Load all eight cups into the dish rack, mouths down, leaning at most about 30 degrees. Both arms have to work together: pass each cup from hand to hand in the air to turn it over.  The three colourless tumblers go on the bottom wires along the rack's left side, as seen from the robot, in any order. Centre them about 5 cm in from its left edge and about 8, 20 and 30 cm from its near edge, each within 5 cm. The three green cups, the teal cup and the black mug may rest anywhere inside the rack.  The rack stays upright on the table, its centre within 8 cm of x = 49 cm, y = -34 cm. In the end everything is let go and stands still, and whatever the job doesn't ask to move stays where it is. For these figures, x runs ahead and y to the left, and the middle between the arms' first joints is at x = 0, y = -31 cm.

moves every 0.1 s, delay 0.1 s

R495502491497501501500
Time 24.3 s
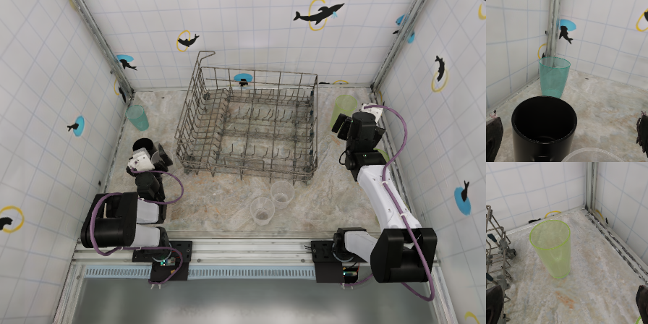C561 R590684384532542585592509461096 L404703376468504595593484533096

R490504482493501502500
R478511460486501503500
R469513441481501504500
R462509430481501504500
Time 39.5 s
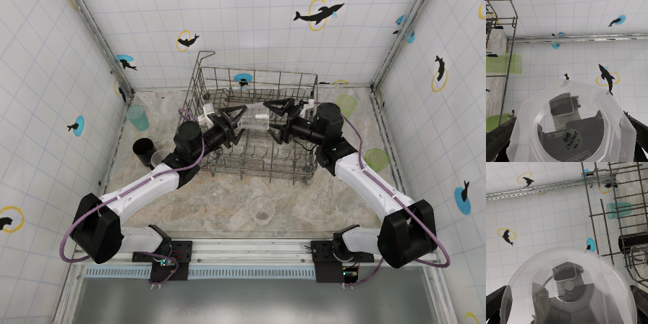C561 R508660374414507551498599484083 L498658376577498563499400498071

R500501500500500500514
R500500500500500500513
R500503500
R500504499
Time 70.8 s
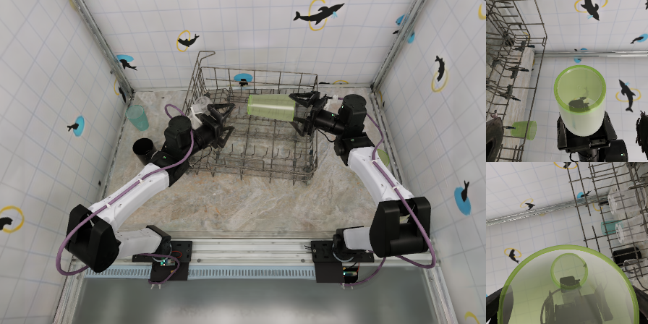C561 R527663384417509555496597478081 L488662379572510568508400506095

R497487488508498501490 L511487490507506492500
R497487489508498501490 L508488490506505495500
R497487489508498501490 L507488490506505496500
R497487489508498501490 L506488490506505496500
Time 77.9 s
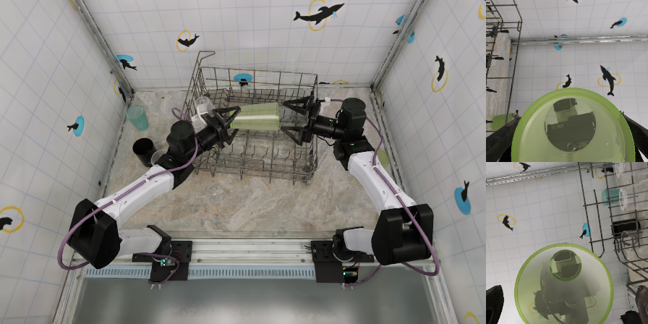C561 R524662372408508540501598482095 L494659376578500563501400498066

R547524472486508481500 L508524511508512541490
R542526464486508478500 L505527517510514551490
R541528458485507477500 L500530519511514556490
R545531452484507473500 L499530518511514558490
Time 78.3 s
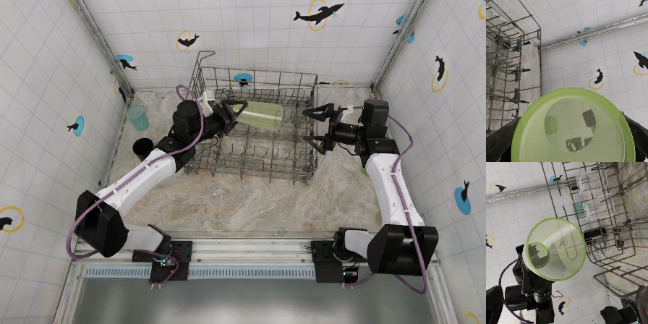C561 R540667367415527545515595471095 L496660383578520560535408485066

R547533444483506470500 L497530517510515558490
R554536433480504466500 L494528519511514557490
R559538423478502462500 L492527521512513557490
R565541420476502460500 L490529516508514556490
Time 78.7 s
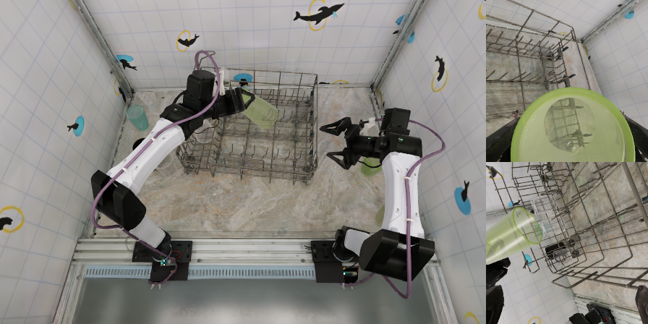C561 R557676356432555549536583457095 L496661394566548558573440466066

R567543419474501459500 L490529511505515556490
R571542423474501459500 L489529505500513550490
R574539428475502458500 L488529500496511545490
R579535432477503457500 L495539502495508534490
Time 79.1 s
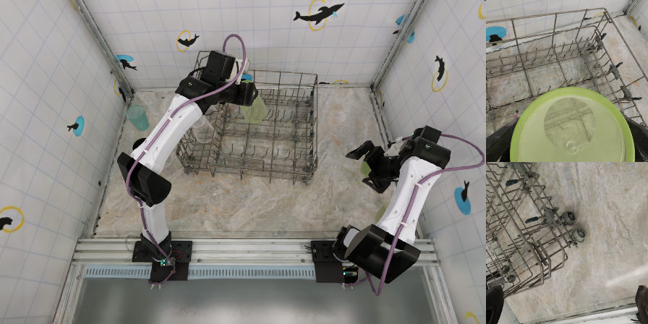C561 R582687339465584541558554439095 L497662404546567559586483452066

R582532435477505456500 L502549507495506525490
R578526440479506458500 L505542504496504513490
R574521446481506461500 L509523504499502502490
R545513460487505475500 L505508498499501498490
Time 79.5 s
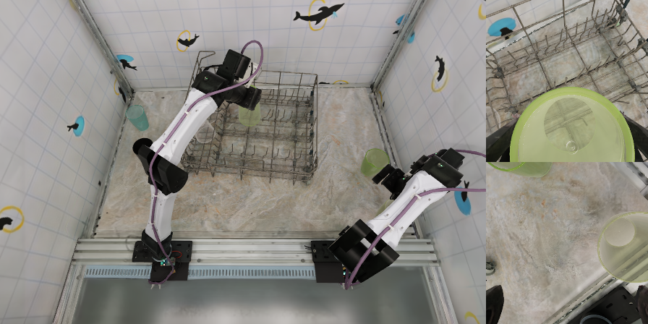C561 R605697322504596526566517427095 L498672407534576556585501447066

R519506472493505489500 L503498495499501498490
R504500483496503496500 L502491494
R499500487497502499500 L502490493
R497500489497501499500 L502492493
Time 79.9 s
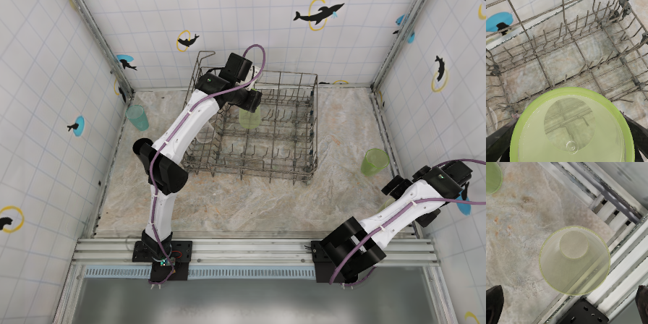C561 R613699315518596521564505423095 L498674408533577555585501447066

R497500490497501499500 L501494493
R496500490497502500500 L501494493
R496501490497502500500 L501494493
R496501491497502500500 L501494493
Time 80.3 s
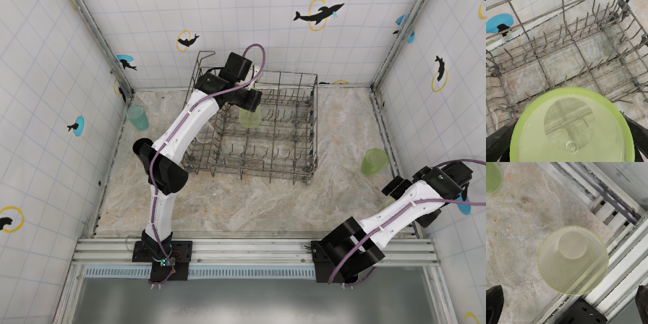C561 R613699315519596521564504424095 L498674408534576555585501447066

R496502492497501501500 L500494494
R496501494497501501500 L500494494
R496502496498501502500 L500494494
R497501498 L500494496
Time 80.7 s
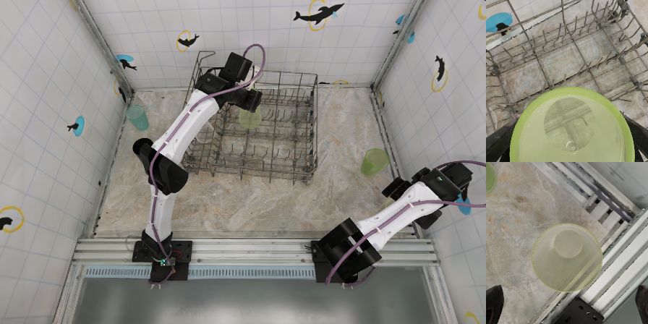C561 R613699314520596519563502423095 L498674407534577554584501446066

R498501499 L500494497
L499494498
L499495499
L500497499
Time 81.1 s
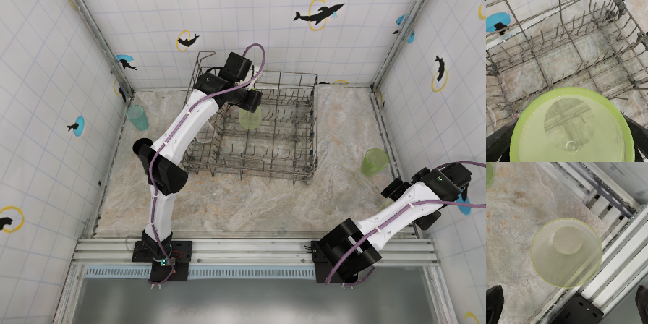C561 R613699313519597518563502423095 L499673406535577554584500446066

hold
hold
L500502501
L500502501
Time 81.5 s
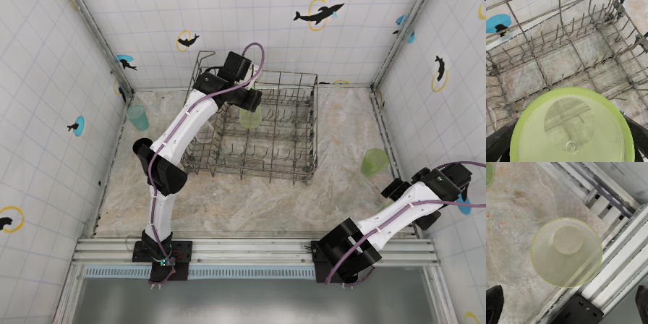C561 R613699313519597518563502423095 L499672406535576554584500446066

L500502501
L500502501
L500502501
L500502501
L500502501
hold
R503504504 L501504501
R507508507500501500500 L502506502501499499490
R513515513501501499500 L503510503502500499490
R520517518502501496500 L504513504503500498490
R519521518503500494500 L506514506505500497490
R517522516503499493500 L507514508506500496490
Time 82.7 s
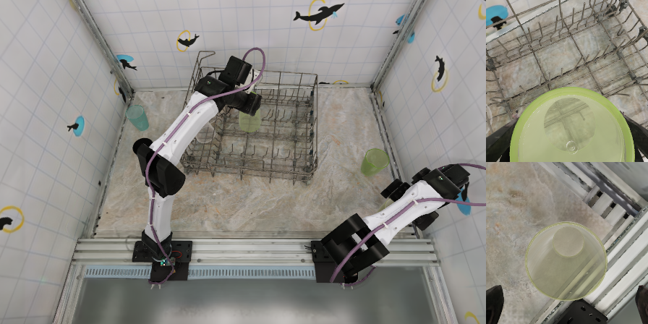C561 R614704314516597516562503421095 L498677405534578553584500446066

R512520511503499494500 L507517508506500496490
R509517508502499495500 L506519509506500496490
R508513507502499495500 L505521508506500497490
R508512507502498495500 L505521508506500497490
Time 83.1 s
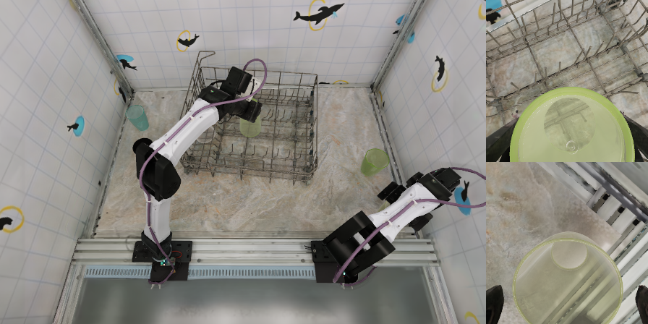C561 R615712315516597517562503421095 L499686405534577553584500446066

R506508506502499496500 L505519507505500497490
R505504505501499496500 L504518506505500497490
R505500505501499496500 L503514505504500497490
R504498504501499497500 L502512503504500498490
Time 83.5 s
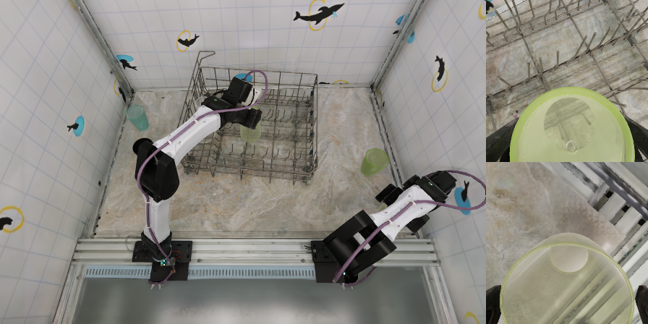C561 R615716315516597517562503421095 L499695405534578553584500446066

R504498504501498497500 L502508503503500498490
R504498504501498497500 L502506503503500498490
R504498504501498497500 L502504502
R504498504501499497500 L501504501502500499490
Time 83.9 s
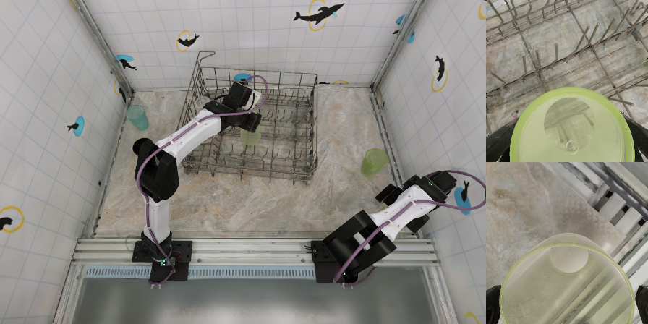C561 R615716315516597517562503421095 L499699405534577553584500446066

R504498504501499497500 L500502500
R503498504
R502499502
hold
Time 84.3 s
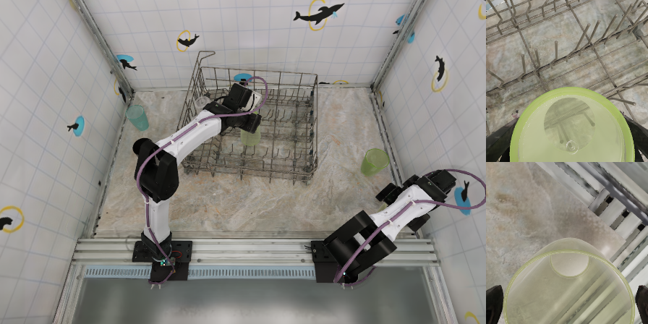C561 R616716316518597518563503422095 L498700405534577553584500446066

hold
hold
L501499502
L501499502
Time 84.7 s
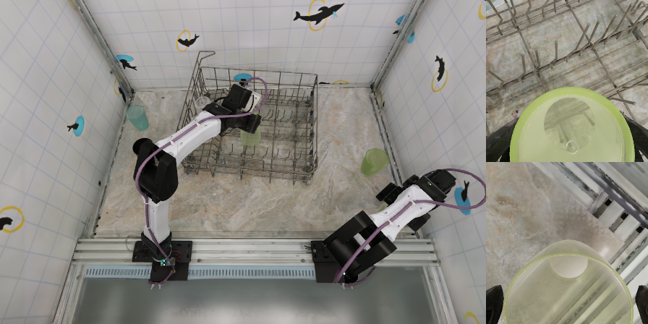C561 R616715316519597518563502422095 L498700405535577554584500446066

hold
hold
hold
hold
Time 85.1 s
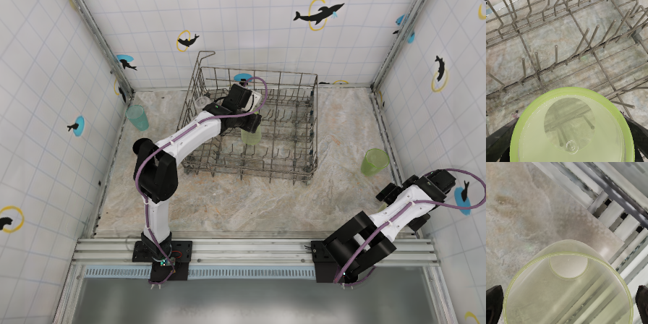C561 R616715316519597518563502422095 L499699405535576555584500446066

R500500500500500500460 L500501499500500501519
R500500500500500500460 L500501499500500501519
R500500500500500500460 L500501499499500500518
R500500500500500500460 L499503499
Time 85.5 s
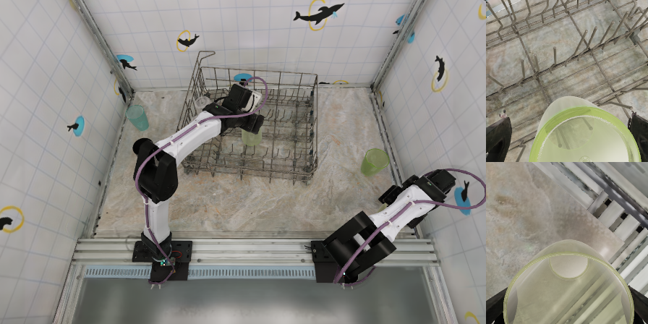C561 R616715316519597518563502422075 L499699405536575555584500446083

R500500500500500500460 L498504499
R500500500500500500460 L497504500
R499494500 L496497497
R499489499499500501490 L494491495
R494478498499500503490 L492484489498499502500
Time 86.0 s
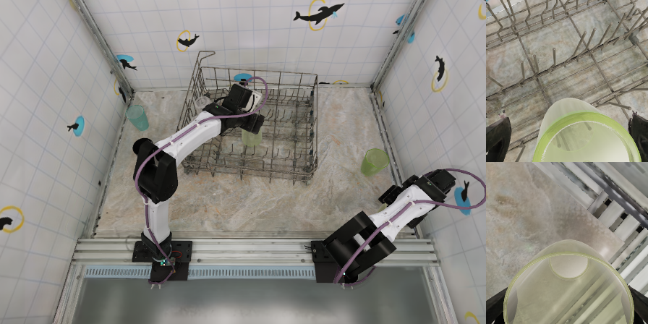C561 R616715316519597518563502422075 L499699405536575555584500446084

R491467497499500504490 L488477485497499503500
R480450501503499507490 L486470482496499502500
R468442504506498510490 L485466481496499500500
R448439517513498515490 L491456484490496483500
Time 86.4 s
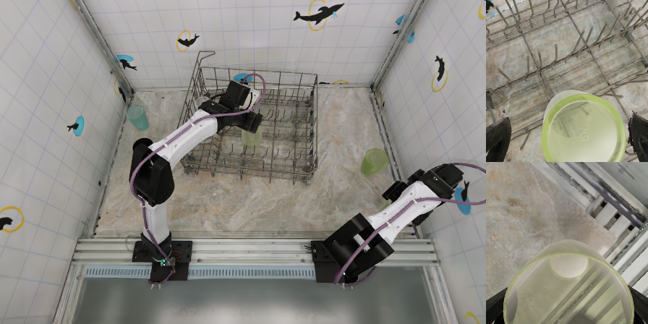C561 R615705317519597518563502423075 L497692402535576554584499446084

R430442530520498521490 L497447488485494465500
R418445542524497530490 L494451497480491455500
R417445548525498537490 L487459505477489452500
R420440556527497542490 L487459508478490451512
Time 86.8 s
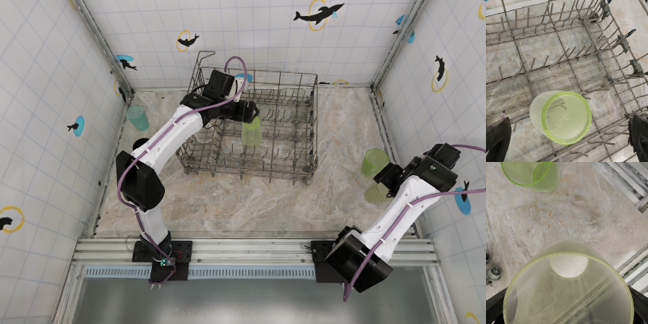C561 R599688327505593536567524430075 L494678400552569550584470454084

R423436563529495546490 L489459507479491451512
R423445563526493549490 L492454496481494450507
R423453563524492549490 L493446488485496449500
R426453563524491545490 L498444470489498449500
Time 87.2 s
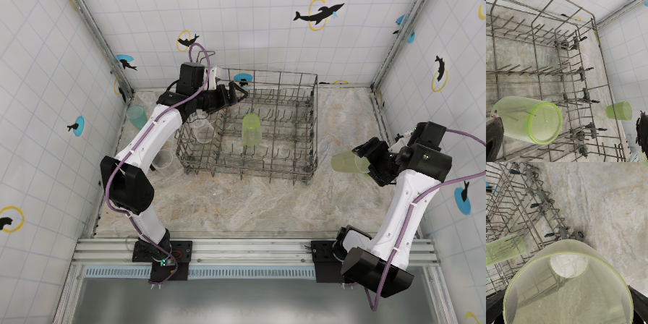C561 R576675344469576557555563445075 L488669401573550547565427477095

R428451562525490541490 L504442459493500449500
R434449558526490537490 L508451457496498452500
R437448553526490534490 L508457464498494455500
R442449544525490532490 L514470471498493461500
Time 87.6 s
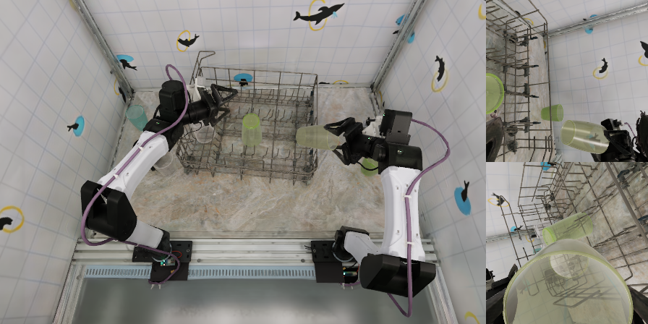C561 R554670361441551563533586461075 L487659388585519549527404490095

R445448537524489530490 L519479475497493465500
R450450533523489529490 L517492485497495477500
R453452531523490527490 L513502491497497488500
R457458526521490525490 L506502498498499496500
